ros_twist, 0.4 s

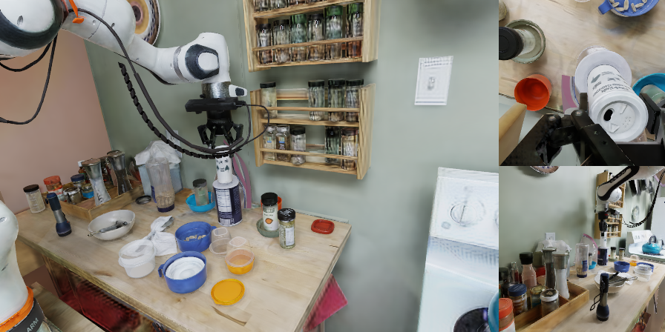R 609 -42 233, -7 -2 -100, -31 95 0, 49. Camera -72 -607 516, 77 53 -35, 54 -84 -8

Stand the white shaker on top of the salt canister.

twist: {linear: {x: 0.000, y: 0.001, z: 0.000}, angular: {x: 0.00, y: 0.00, z: 0.00}}
gripper: {position: 0.010}
